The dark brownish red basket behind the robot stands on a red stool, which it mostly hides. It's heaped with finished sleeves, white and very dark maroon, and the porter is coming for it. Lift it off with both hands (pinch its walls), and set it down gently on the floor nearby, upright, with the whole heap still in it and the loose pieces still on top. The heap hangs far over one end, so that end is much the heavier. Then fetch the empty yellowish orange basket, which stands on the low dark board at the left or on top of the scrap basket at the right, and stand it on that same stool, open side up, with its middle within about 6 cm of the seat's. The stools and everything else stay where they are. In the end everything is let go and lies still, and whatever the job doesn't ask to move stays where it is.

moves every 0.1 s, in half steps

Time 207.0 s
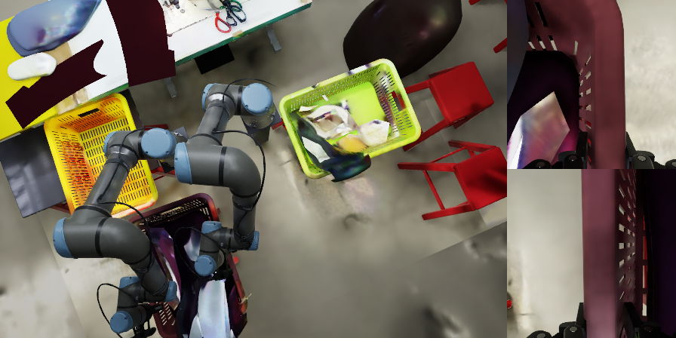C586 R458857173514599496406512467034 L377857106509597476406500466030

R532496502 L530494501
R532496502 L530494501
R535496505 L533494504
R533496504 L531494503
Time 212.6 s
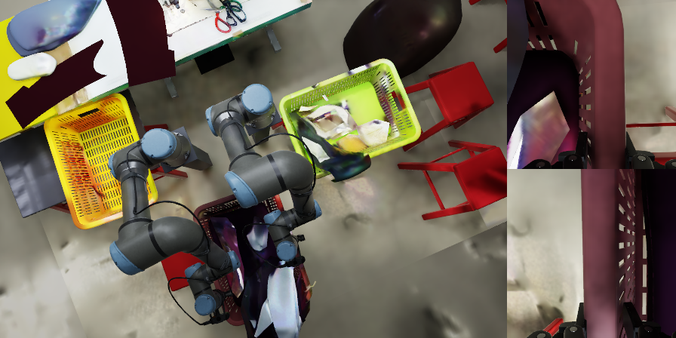C586 R533870184514599496406512468033 L451869117509597476406501467030

R520528499 L516530502499502502490
R518530498 L512532502
R517532500 L512534502
R517532500 L512534502
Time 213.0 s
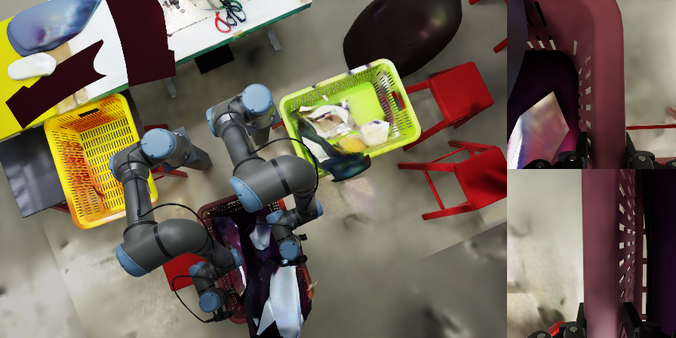C586 R536875183514599496406512468033 L454874117508596475405500468031

R517532500500502500490 L514534503
R518532498 L514534503
R517532500 L514534503
R517530500 L513532501
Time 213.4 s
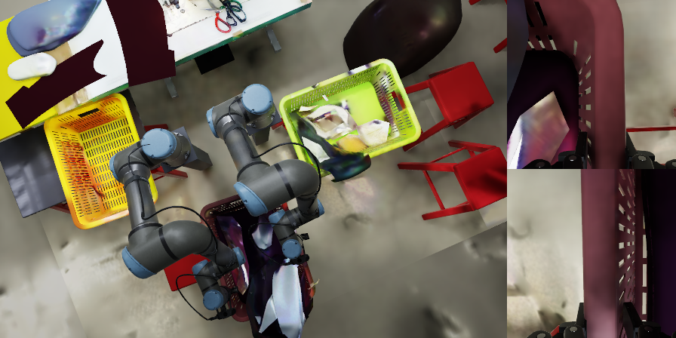C586 R539880183514599496406512469033 L457880117508596475405500468030

R514530501 L512534502
R513532501 L510534502
R513534499 L510536502
R513534499 L508536501
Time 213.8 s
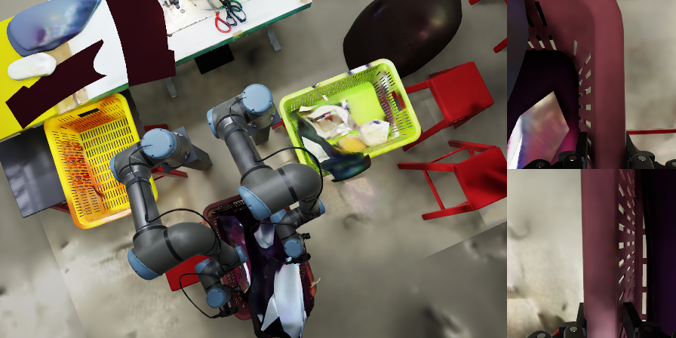C586 R541885183514599496406512469033 L459885117508596475405500468030

R515534499 L510536502502502501490
R513534499 L509536504
R515534499 L510536502
R513532501 L507536503
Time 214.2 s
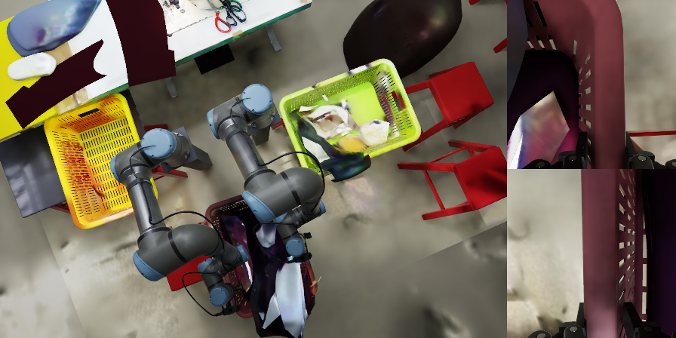C586 R544891183514599496406512469033 L461890117508597475405500469030

R513532501 L508536501
R511532498 L506536502
R511534498 L506538502
R511534498 L506538502
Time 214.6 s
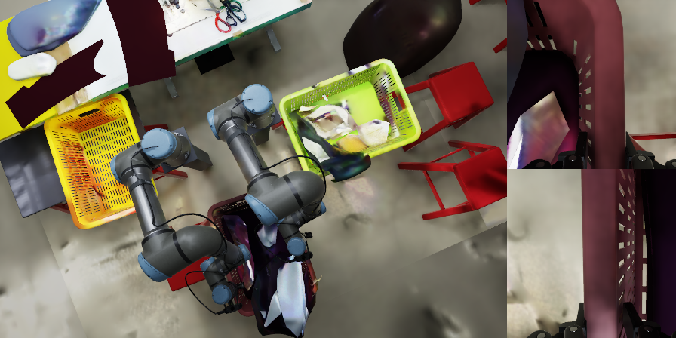C586 R545896183514599496406512469033 L463896117508597475405500469030

R513534501 L507538503
R513534499500502500490 L507538503
R513534499 L506538502
R511532498 L506534502
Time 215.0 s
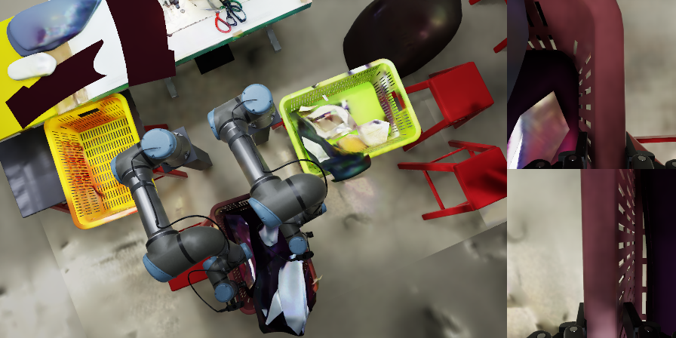C586 R547902182514599496405512470033 L465902117508597475405500469030

R508534501 L506534502
R509534499 L506536502
R509536499 L506538500
R511534500 L506538500
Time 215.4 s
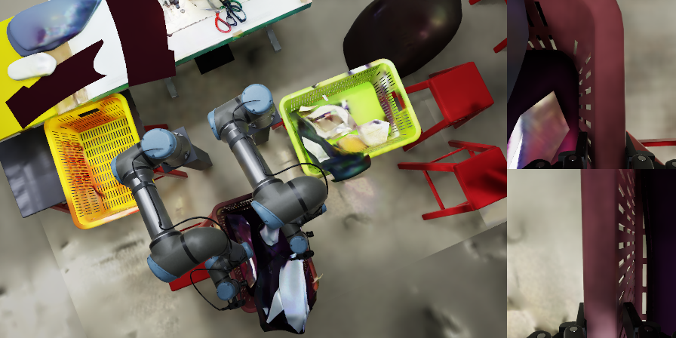C586 R549907182514599496405512470033 L466907116508597475405500469030

R511534500 L506536500
R511536500 L506538502
R509536499 L504538501
R510534502 L506536502
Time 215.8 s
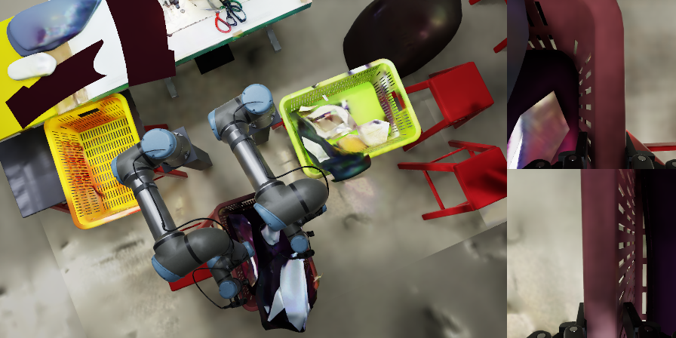C586 R550913181514599496405512470033 L468913116508597475405500469030

R508534501 L504536501
R509534499 L504536501
R509536499 L504538501
R509534499 L504538501
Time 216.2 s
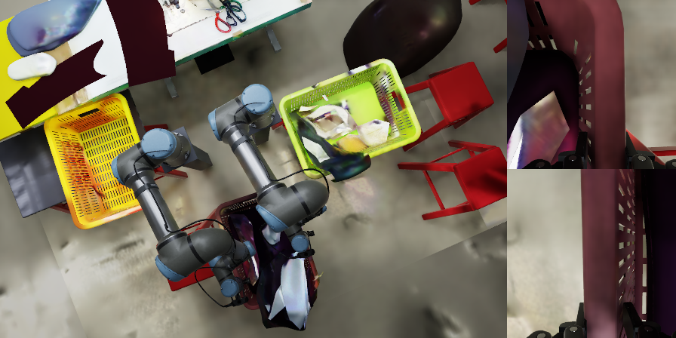C586 R552919181514599496405512470033 L469918116508597475405500469030

R508536501 L504538501
R508536501 L504538501
R510536502 L506538502
R508532501 L504536501
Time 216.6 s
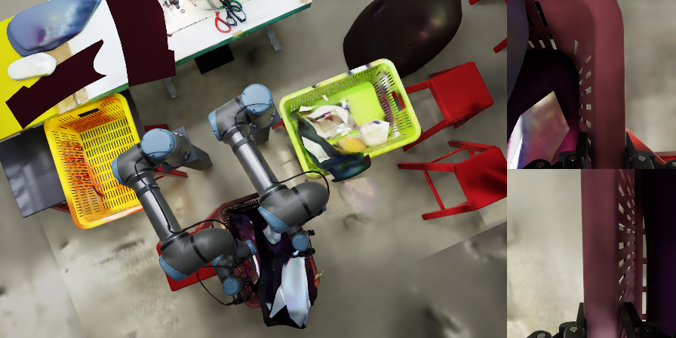C586 R553925181514599496405512470033 L470924115508597475405500469030

R506532500 L502536501
R506532500 L502536501
R509536499 L504538500
R509536499 L504538501
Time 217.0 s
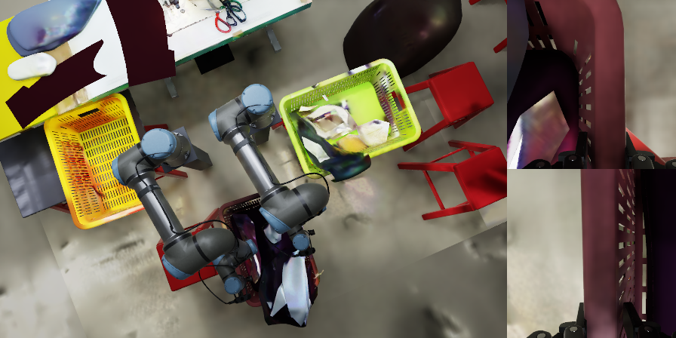C586 R554931180514599496405512470033 L472931115508597475405500469030

R506536500 L502538501
R506536502 L501538503
R506536500 L502538501
R506534500 L502536501
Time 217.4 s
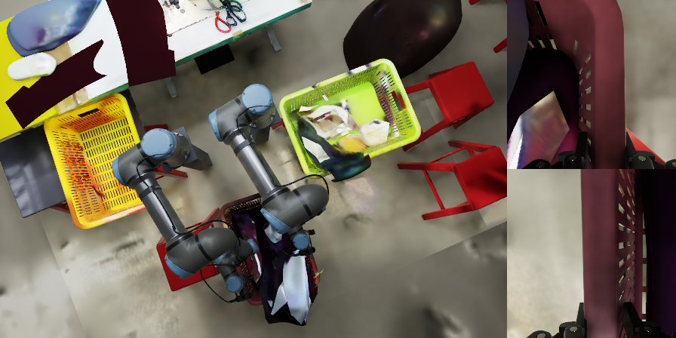C586 R555937180514599496405512470033 L473936114509597475405500469030

R506534500 L502536501
R506534502 L502538501
R506536502 L502540501
R506536502 L502538501
